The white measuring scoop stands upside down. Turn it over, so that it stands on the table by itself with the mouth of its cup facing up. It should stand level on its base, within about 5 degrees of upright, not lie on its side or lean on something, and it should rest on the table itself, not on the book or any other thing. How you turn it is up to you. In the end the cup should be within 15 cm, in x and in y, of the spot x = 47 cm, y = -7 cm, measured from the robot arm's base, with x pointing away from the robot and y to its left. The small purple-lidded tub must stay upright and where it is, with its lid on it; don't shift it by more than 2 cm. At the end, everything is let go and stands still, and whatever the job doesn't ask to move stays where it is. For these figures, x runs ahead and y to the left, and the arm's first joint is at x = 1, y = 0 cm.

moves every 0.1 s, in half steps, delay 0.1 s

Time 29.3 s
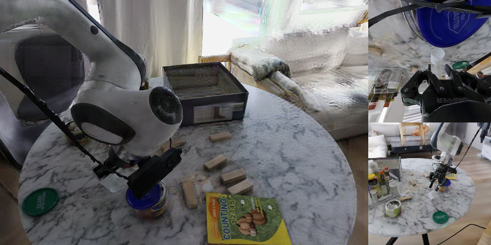C536 R453629369453581535439499421050e406492310

R496496499
R496496499
R496496499
R496496499
R496496499
R496496499
R496496499
R496496499
R494498498
R494498498
R495500496
hold
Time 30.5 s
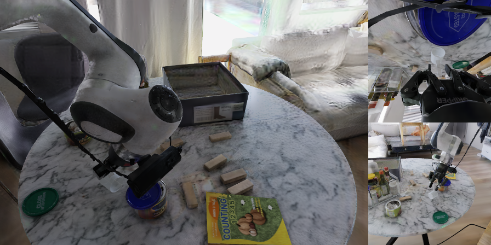C536 R453628369453581535439499421050e405492310

hold
hold
hold
hold
R501500498500500500460
R499500496500500500460
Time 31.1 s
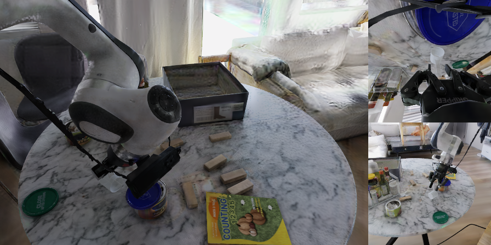C536 R452628369453581535439499421048e405491310

R499500496500500500460
R501500496500500500462
R501500496500500500471
R502500499500500500480
R496486501492498485486
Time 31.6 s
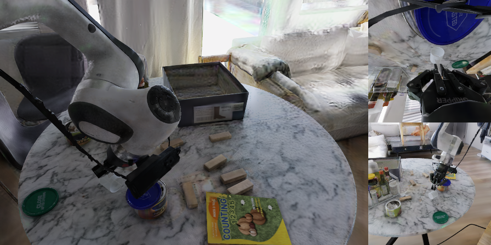C536 R452628369453581535439499421014e404491310

R491472504483496470486
R484466506477494458486
R475462507471492450490
R472464504469492448490
R473472501469494448490
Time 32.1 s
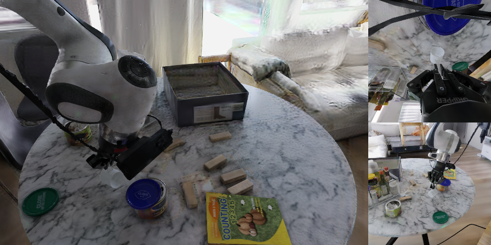C536 R451624371467591525443502418014e396486308

R478480498471494448490
R482486497471496448490
R484492498473496449490
R485496502475496447490
R486500506475494447490
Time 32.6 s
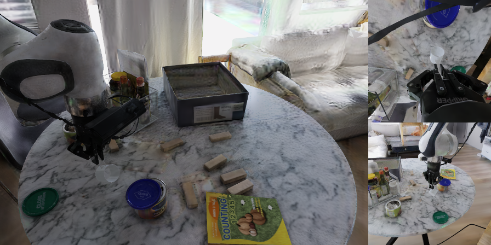C536 R446621370496600505448502414014e385480305

R487504509477494448490
R488508513479494448490
R489512516479494448490
R491518516479494448490
R494526515477494450490
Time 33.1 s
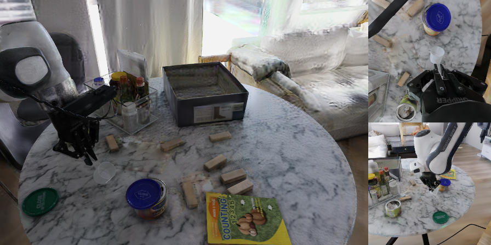C536 R442622370528595489454503411014e379479307

R501534513475494449490
R506538516474494447490
R515542521474494445490
R518542526475494447490
R521534529482494455490
